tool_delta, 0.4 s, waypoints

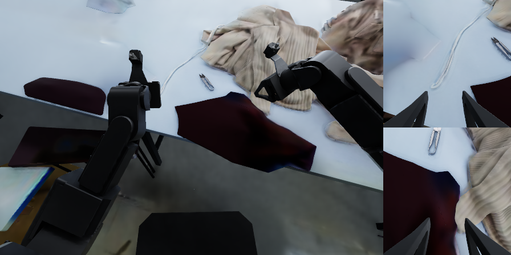R 224 395 373, -33 85 42, 79 0 61, 47. L -130 388 359, 0 66 75, 100 -1 1, 46. Base. Camera 507, 0 86 51, 100 0 0

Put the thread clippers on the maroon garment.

R534487529498499504502 L504489499500501500501 B500500500
